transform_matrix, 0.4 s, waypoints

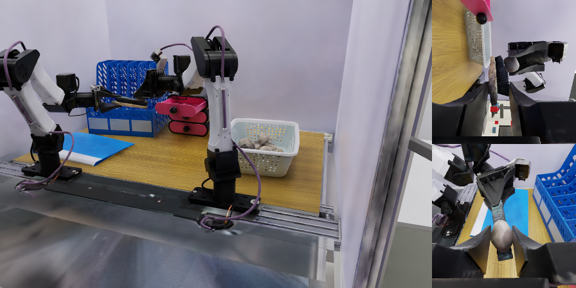R 261 102 242, -7 100 -3, 100 6 -7, 33. L 245 184 208, 56 -83 -2, 1 -2 100, 32. Camera -763 -522 493, 89 28 -36, 31 -95 0
right matrix: 0.067 0.996 -0.066 0.261 0.031 0.064 0.997 0.102 0.997 -0.069 -0.026 0.242; gripper: 0.033
left matrix: 0.829 0.014 0.559 0.245 0.559 -0.015 -0.829 0.184 -0.003 1.000 -0.021 0.208; gripper: 0.032

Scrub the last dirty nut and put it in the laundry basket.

right matrix: 0.153 0.976 0.153 0.265 0.133 -0.174 0.976 -0.004 0.979 -0.129 -0.156 0.263; gripper: 0.000
left matrix: 0.820 0.022 0.571 0.248 0.572 -0.015 -0.820 0.185 -0.010 1.000 -0.025 0.207; gripper: 0.000
